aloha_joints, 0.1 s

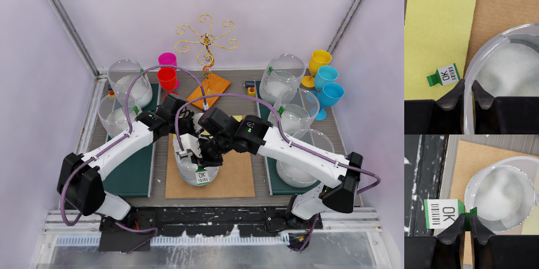R joints 61 85 86 -56 -24 -33, 129 29 236, -10 66 -75, 98 18 3, 8. L joints -36 84 66 -32 23 38, 277 45 162, 23 -67 -71, -97 -19 -14, 7. Camera -169 8 955, 49 2 -87, -1 -100 -2
[-0.629, 1.470, 1.155, -0.563, 0.408, 0.660, 0.08, 1.058, 1.489, 1.504, -0.985, -0.411, -0.579, 0.09]

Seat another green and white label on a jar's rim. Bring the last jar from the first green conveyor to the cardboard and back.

[-0.629, 1.470, 1.155, -0.563, 0.408, 0.660, 0.00, 1.055, 1.490, 1.505, -0.983, -0.416, -0.581, 0.00]
